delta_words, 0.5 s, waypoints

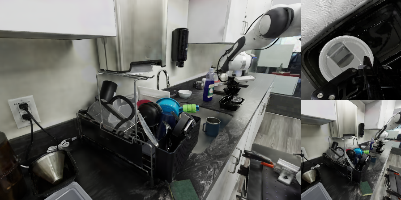R 598 366 1022, 3 100 -3, -97 2 -24, 9. Camera 570, 0 34 94, 100 1 0

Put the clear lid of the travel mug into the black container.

R left 5 down 21 away 11 tipaway 1 ccw 2 tipleft 2 close 9
